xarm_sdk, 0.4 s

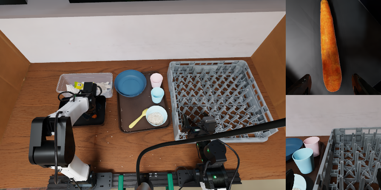R 243 -232 200, 99 9 -8, 9 -99 -7, 91. L 343 291 61, 22 28 -94, 77 -63 -1, 45. Camera -13 2 849, 50 -1 -87, -3 -100 -1
right.set_servo_cartesian([242.8, -231.6, 200.2, -138.7, -84.0, -36.1])
right.set_gripper_position(850)
left.set_servo_cartesian([343.5, 290.7, 61.0, -179.7, -20.5, 50.7])
left.set_gripper_position(422)

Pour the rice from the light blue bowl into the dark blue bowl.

right.set_servo_cartesian([242.7, -231.6, 200.3, -137.5, -84.0, -37.3])
left.set_servo_cartesian([354.7, 214.1, 126.7, -185.5, -23.2, 33.0])
